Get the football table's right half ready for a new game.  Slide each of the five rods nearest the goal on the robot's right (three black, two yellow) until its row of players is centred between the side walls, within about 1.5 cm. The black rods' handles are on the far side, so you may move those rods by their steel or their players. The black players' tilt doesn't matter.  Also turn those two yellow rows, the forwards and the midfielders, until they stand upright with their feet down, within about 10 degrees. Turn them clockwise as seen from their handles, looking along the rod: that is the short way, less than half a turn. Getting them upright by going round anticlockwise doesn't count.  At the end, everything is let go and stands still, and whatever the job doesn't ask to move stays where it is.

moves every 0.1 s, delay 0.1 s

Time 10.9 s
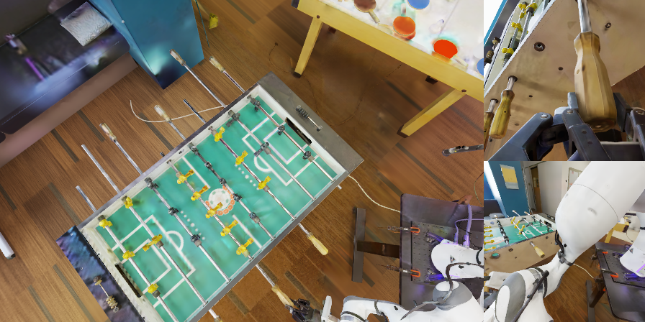C575 R555828163413530539545579540039e687728179

R492497505480501523490
R491496506479502524490
R491496506479502524490
R491496506479502525490
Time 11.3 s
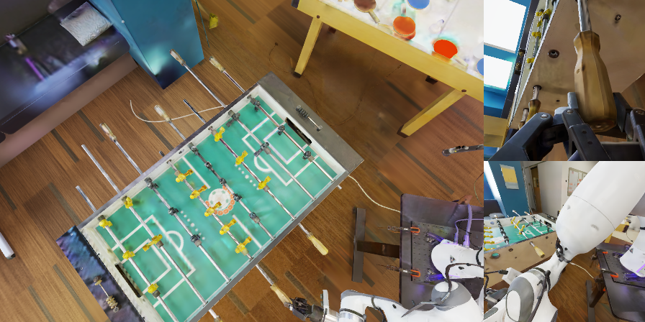C575 R553828165407518532526594523039e686730179

R491495507479502525490
R490495508479502525490
R489495508478502525490
R489495509478502526490
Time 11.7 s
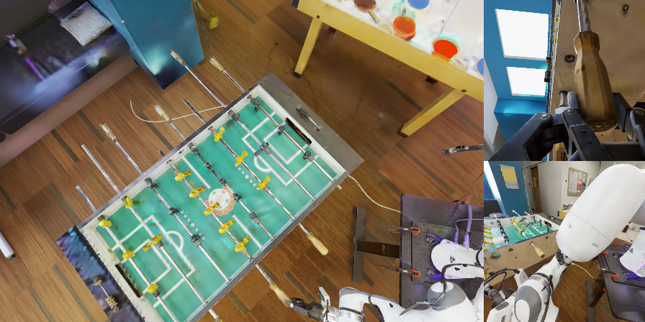C575 R552827166405504530506600504039e686735177

R490494508478502526490
R491494507478502526490
R492494506478502526490
R493494505478502526490
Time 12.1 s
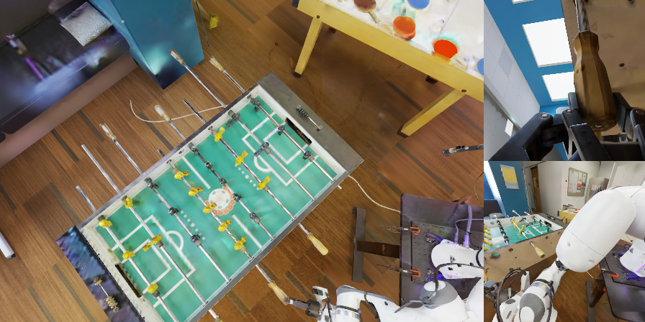C575 R550827167406490531485598485039e685743177

R495494504478502527490
R496493503478502527490
R497493502478502527490
R498493502477503527490
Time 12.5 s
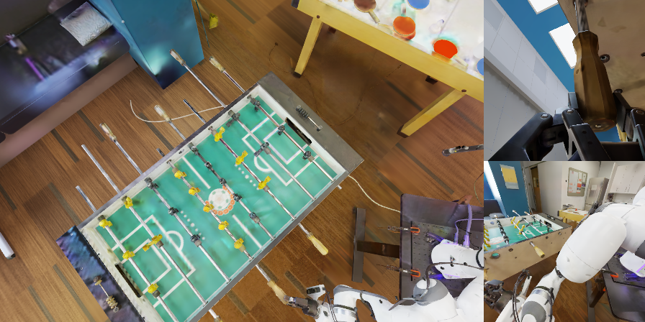C575 R550826168409477534465588467039e686754177

R497494502483503521490
R497494502488503514490
R497494501493503509490
R498495500495503506490
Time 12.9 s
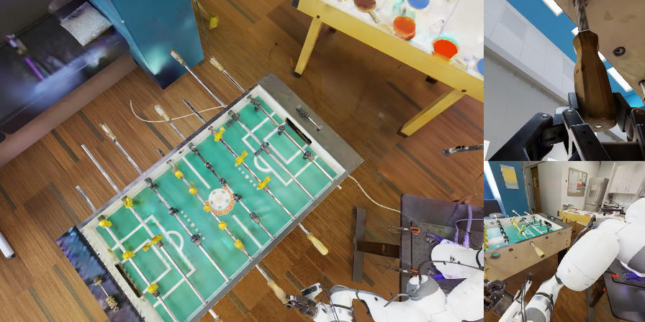C575 R550826169413468537453576456039e687764178

R499495499496503504490
R499495498497503504490
R500495498497503503490
R500495498497503503490
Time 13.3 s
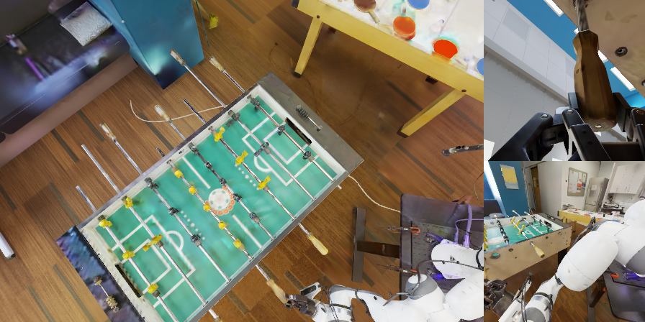C575 R549826169414466538451574455039e688766178

R500495498497503503490
R500495498497503503490
R500495498498503503490
R500495498499503503490
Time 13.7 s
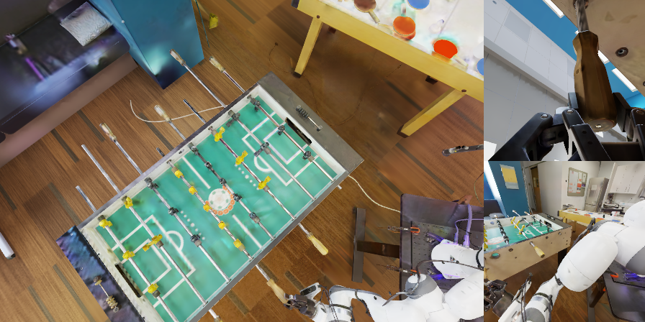C575 R549826169414466539450573454039e688767178

R500495498
R500495498
R500495497
R499495498
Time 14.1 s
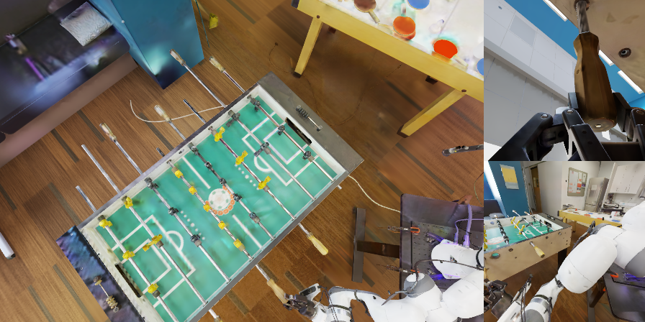C575 R549826169416466542448571453039e689770178

R499495498
R499495498
R499495498
R499495498
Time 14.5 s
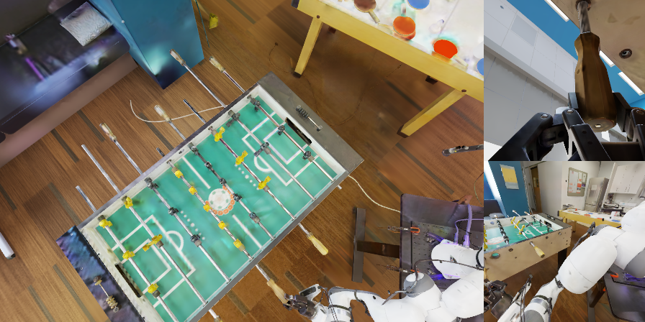C575 R549826169416465542447572454039e689771179

R499495498500499500517
R499495498500499500517
R499495498500499500517
R499498498499499500510
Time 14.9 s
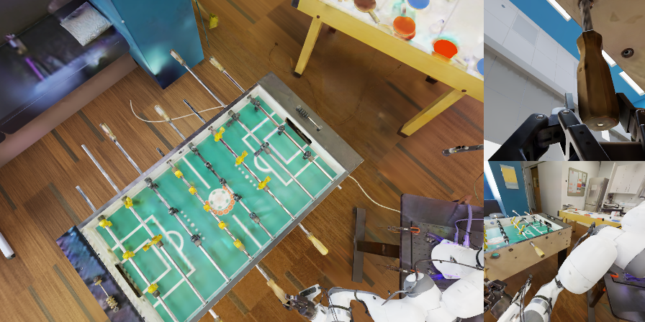C575 R549825169417465542447572455045e689771178

R500504501
R501508503
R502509504
R501508504
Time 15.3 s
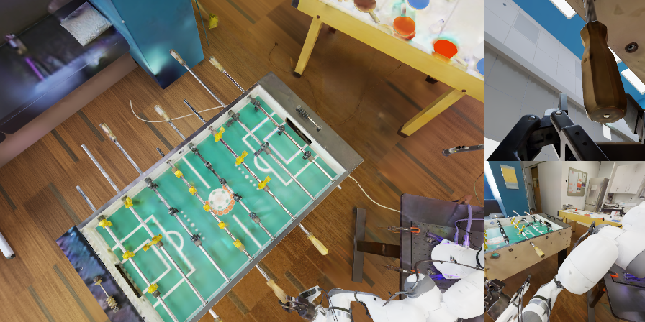C575 R549823168417464542446571455056e689770178

R501506503
R500504502
R499501502
R509500491501500498518
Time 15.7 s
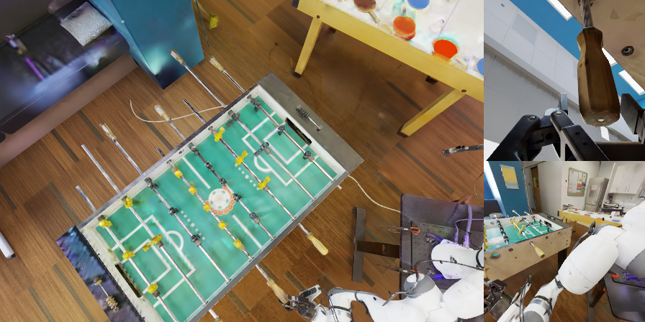C575 R549825168416465542447572455056e689770178

R519500479504501495518
R524499473505502494515
R533496476510505491505
R540495484515508487500
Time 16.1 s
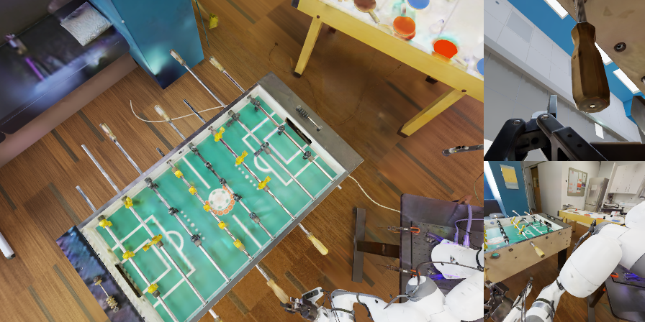C575 R553826164415466540450575456074e689766175

R542495498518510483500
R542494509520510481500
R540492518521511480500
R540491524521511480500
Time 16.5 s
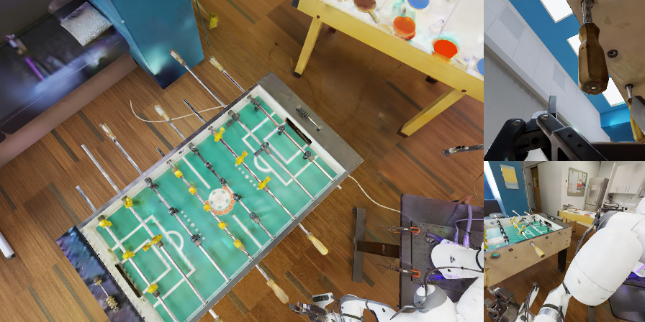C575 R562828162413472541459587471074e689755171

R540490526521510480500
R540491525521510480500
R539491523521510480500
R538492522521509480500
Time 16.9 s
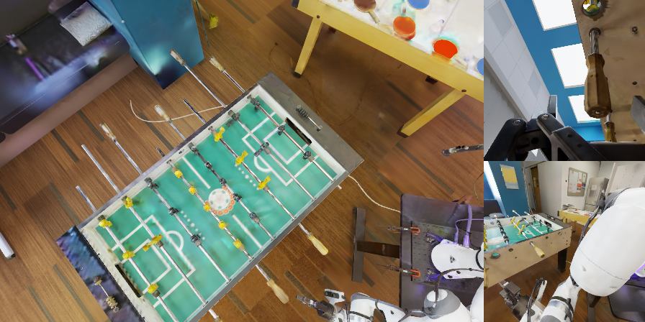C575 R570828169413479545472595489074e689742170

R536492520521509480500
R535493520521509479500
R534494520521509479500
R533494519520508479500
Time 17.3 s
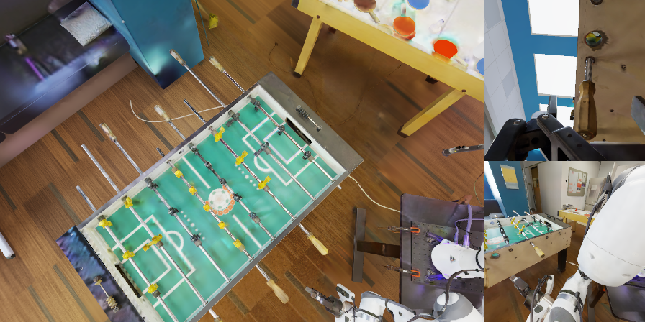C575 R582828178414487550492599513074e691731170

R532494519520508479500
R532494519520508479500
R531494518520508479500
R531494518519509480500
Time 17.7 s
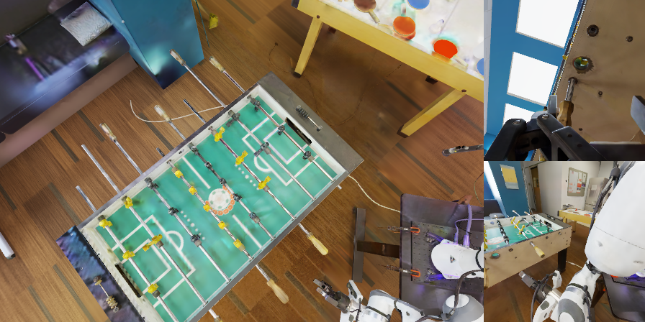C575 R590828184416492554510595529074e692724170

R530494517519509480500
R529494517519508480500
R529495516519508480500
R528495517519508480500
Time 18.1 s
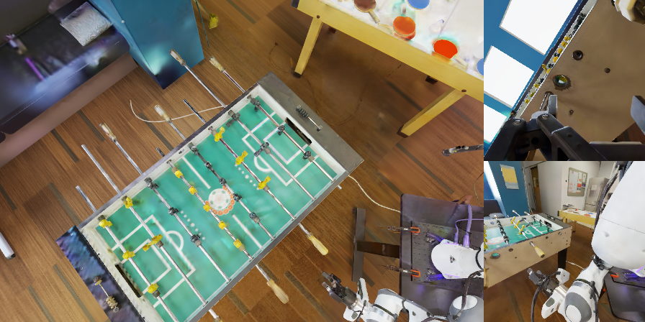C575 R601828192421497561533582546074e694718171

R527495518519508480500
R525495518519508480500
R522494521519508480500
R519494523519509480500
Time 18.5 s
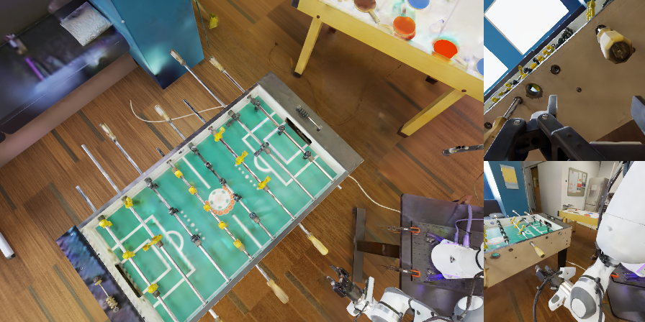C575 R610828200426499567551565557074e695715171

R509494529518508481500
R499494535517508482500
R493495528512506486500
R485497526507505490500
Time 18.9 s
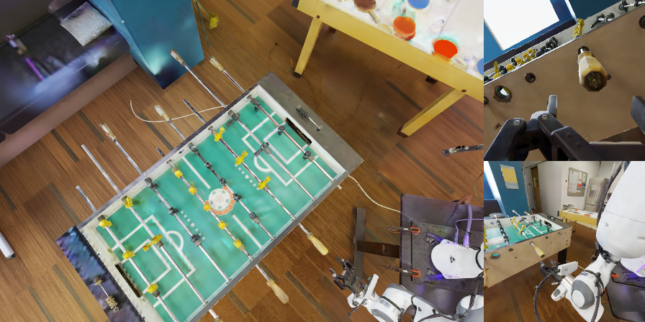C575 R614828209430499572563546562074e696714172

R480498520504503493500
R476498516502502495500
R473499511501501496500
R474500504501500497500
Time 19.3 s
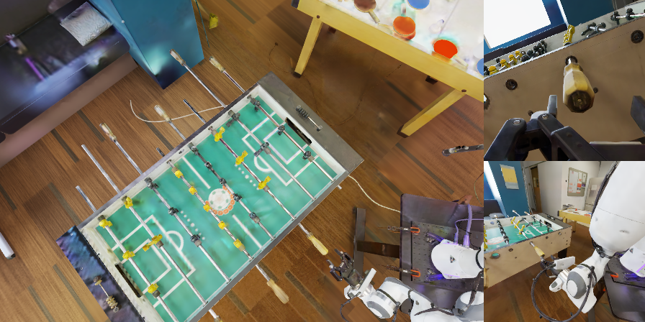C575 R612827220434499575570537562074e694713175

R475500501
R477501499
R478502499
R478503499
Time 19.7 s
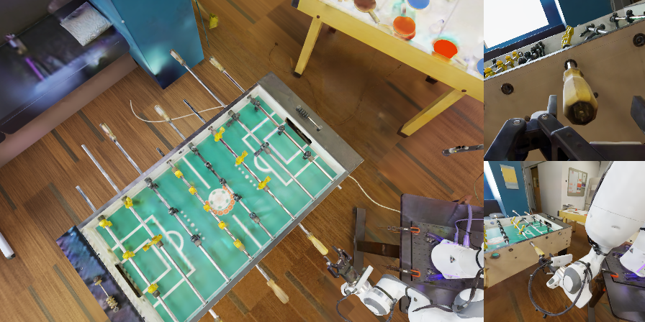C575 R609826223435499576571536561074e693713177

R478503500501499497500
R477503500501499497500
R478503499
R480504496
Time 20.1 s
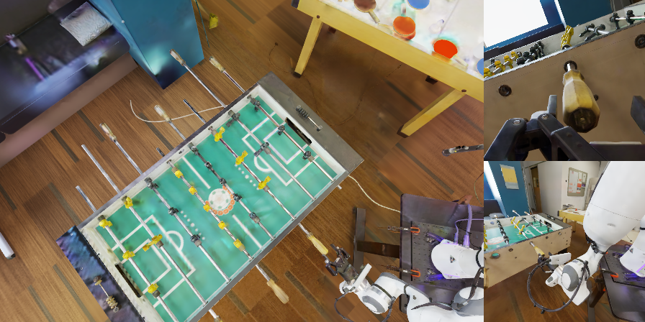C575 R608826225435499576571535561074e693713178

R482504494
R483504493
R484504492
R484504492
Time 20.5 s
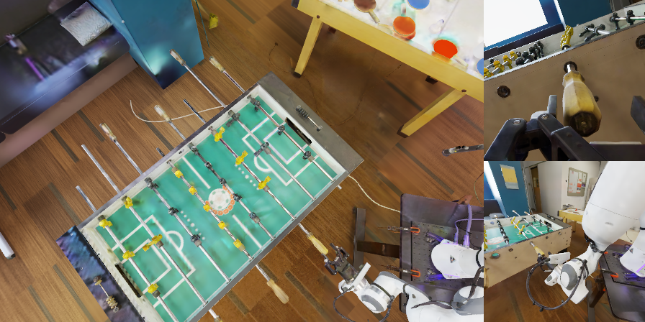C575 R606826226435499576571535561074e692714179

R486504494
R490504496
R495504499
R499503499
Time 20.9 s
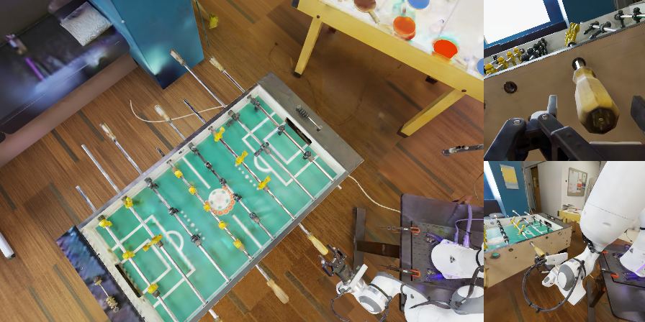C575 R603826224434500575571534562074e692715179

hold
hold
R502498499
R501498499
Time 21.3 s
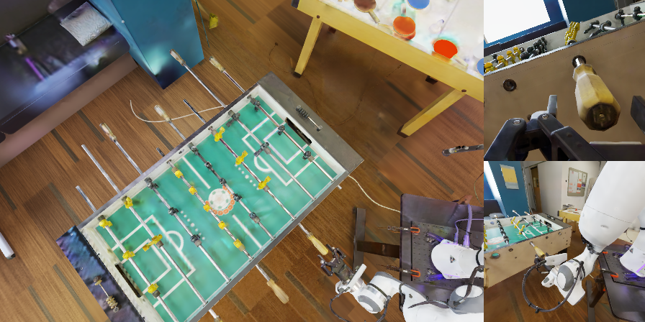C575 R602827224434500575571533562074e691716179

R501498499
R501499499500500501460
R501500500500500501460
R501500500500500501460
R501500501500500501460
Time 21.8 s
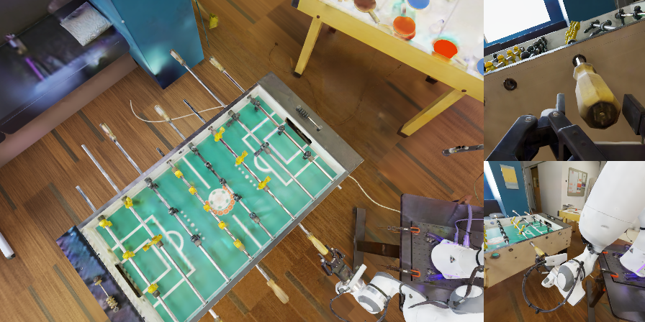C575 R602827224434500575571533562054e691716179

R501500501500500501460
R500499500500500501461
R500499499500500501463
R500499499500500501463
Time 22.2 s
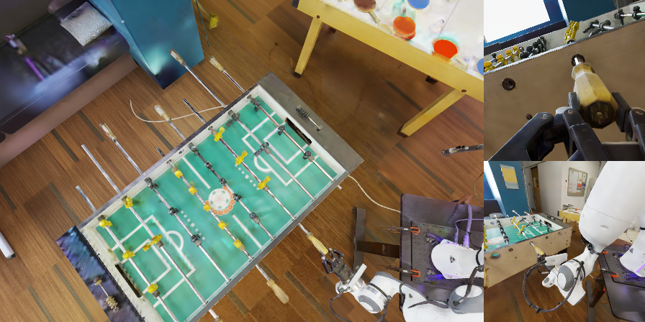C575 R603828224434500575571533562037e691716179

R500499499500500501462
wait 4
R510499488496500506490
R519499478492500510490
R526499470490500512490
R524499472492500509490
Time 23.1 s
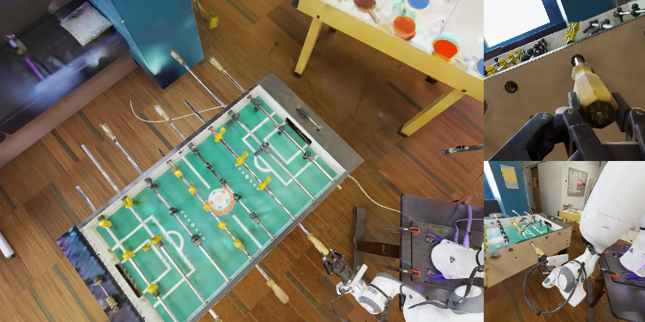C575 R603828223434500575570538561037e691716178

R524499472493499507490
R522499475493499506490
R520499476493499506490
R519499478493499505490
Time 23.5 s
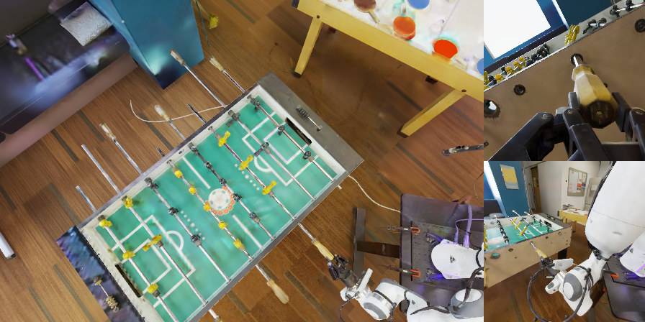C575 R609828217435498576565549558037e693716176

R517499480494499504490
R515499482494499503490
R514499484495499503490
R513499484495499502490
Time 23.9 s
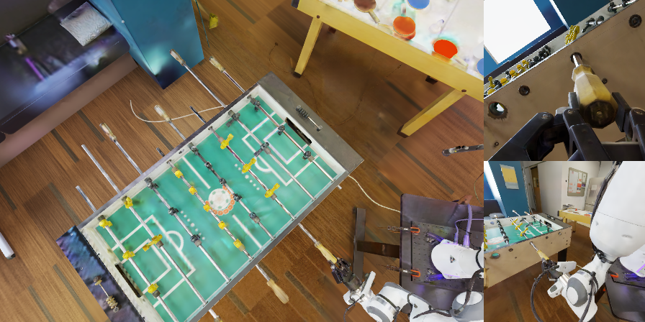C575 R613828213435498576563555555037e694715174

R513499484496499502490
R512499485496499502490
R510499487483498517490
R508499489469498532490
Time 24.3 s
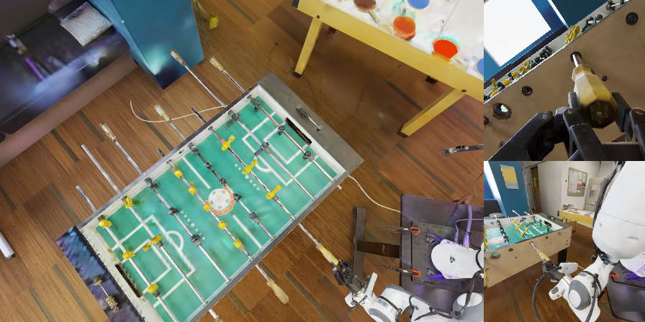C575 R614828211435498576560560553037e694715173

R507499491459498543490
R506499491455498549490
R506499492453498551490
R505499492452497552490
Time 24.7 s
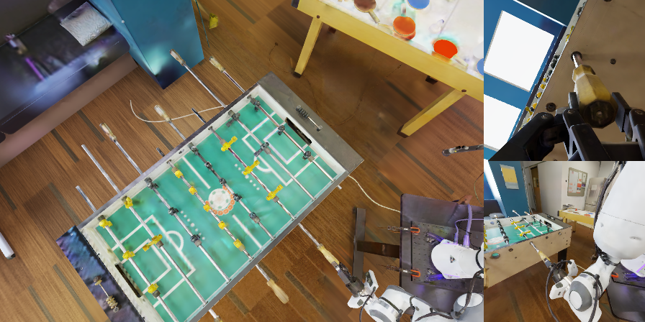C575 R615828210435498576525594523037e694715173

R504499493452497553490
R503499494452497553490
R503499495452497553490
R502498496452497553490
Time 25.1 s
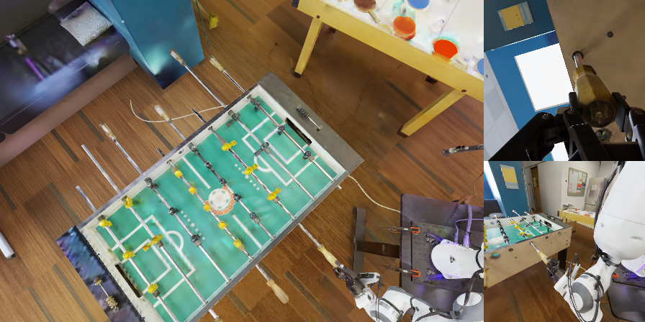C575 R616828209436499577470592476037e694715174

R502498496452497553490
R502498497452497553490
R502498497467497537490
R502498497481498521490
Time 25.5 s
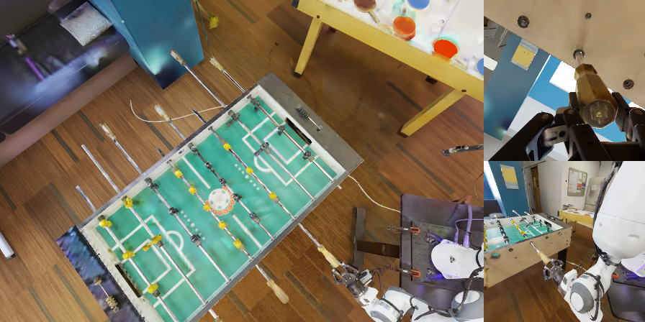C575 R616828209435499576431544442037e694715175

R502498497491498509490
R502498497496498504490
R502498497
R502498497
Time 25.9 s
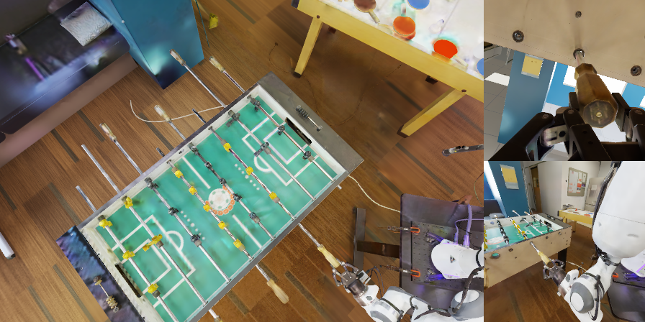C575 R616828209435499576426527438037e693715175

R502498497
R502498497
R502498497501498499519
R502498497501498499519
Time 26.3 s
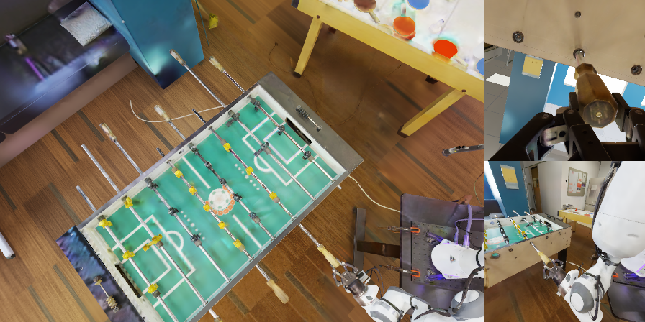C575 R616828209435499576426526438037e693715175

R502498497501498499519
R503498501501499499511
R503498505
R503497507
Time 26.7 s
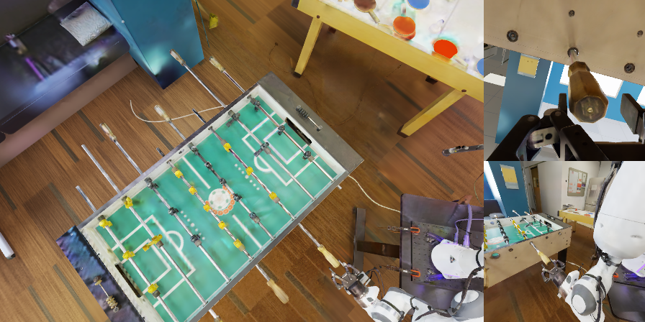C575 R616828207433499575428526436056e693715175

R502497506
R500497504
R499498503
hold
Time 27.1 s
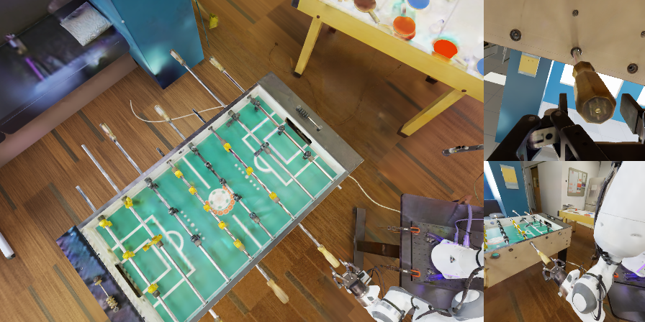C575 R616827208434499575428527436056e693714176

hold
hold
R496483495498501498500
R492464492497501497500
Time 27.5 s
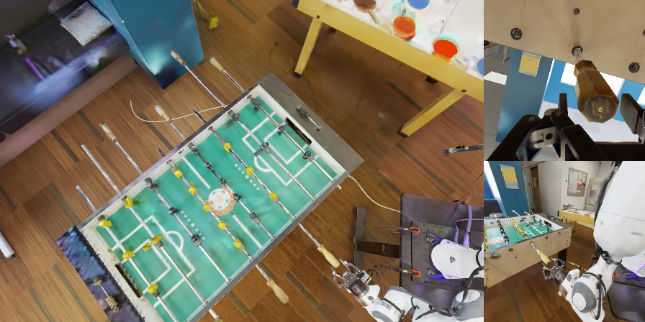C575 R616826209434499575428527436056e694712176

R489446499493501495500
R489435507488502492500
R494449525485503490500
R499464540485503489500
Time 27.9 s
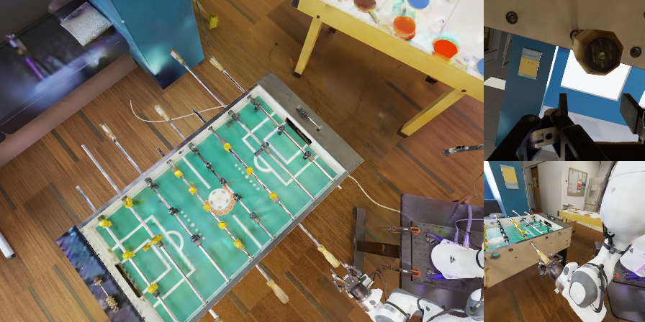C575 R612816207434502575428525436056e698704179

R503481548485502489500
R505493538489500491500
R505499536489500492500
R504502535489500492500
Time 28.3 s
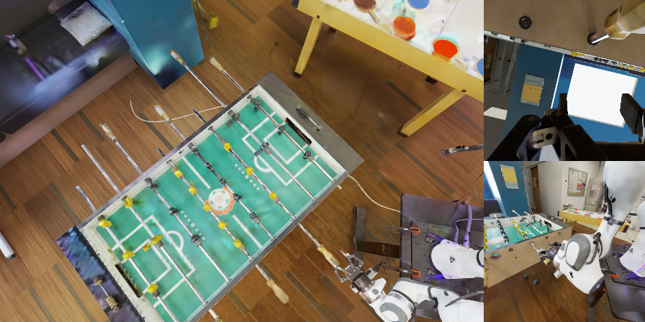C575 R611806222438521576427522435056e706687193

R502503538488500491500
R501500531491500493500
R500499534490501493500
R500499535489501493500
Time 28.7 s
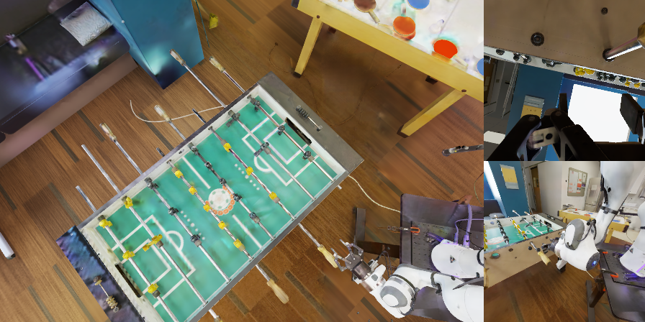C575 R613807233441533574428520433056e709683201

R499499540488501492500
R498498533490500494500
R498497535490500494500
R498498535490500493500
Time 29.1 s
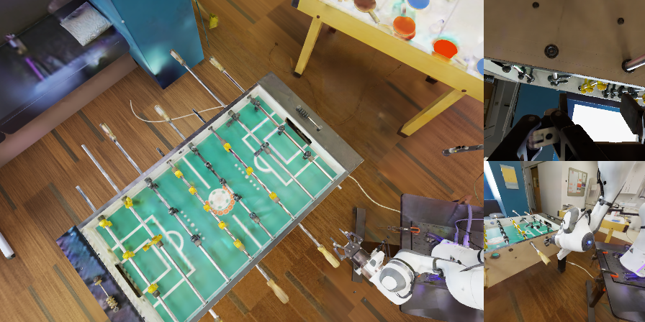C575 R613807245445544570428517433056e712679208

R497499539488501492500
R495498532491501494500
R492497535490500495500
R490498536490500495500
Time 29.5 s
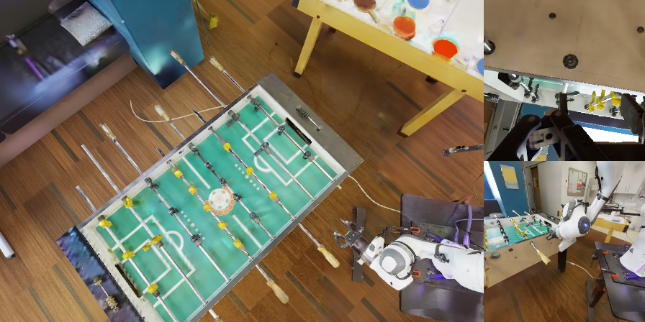C575 R615808257450555566428515432056e715678214

R489499542488500494500
R489499535491500495500
R488499537491501495500
R488501538490501494500
